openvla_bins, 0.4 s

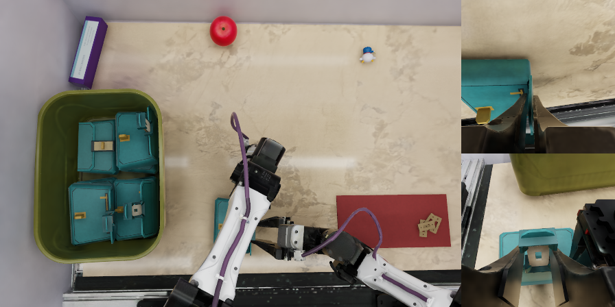R 46 184 743, -99 -8 8, 10 -98 14, 32. L 53 134 800, 6 22 97, 100 2 -7, 3. Camera 870, 4 -12 -99

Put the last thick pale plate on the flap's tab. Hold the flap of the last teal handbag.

167 134 126 128 129 128 94 127 127 128 130 126 133 0
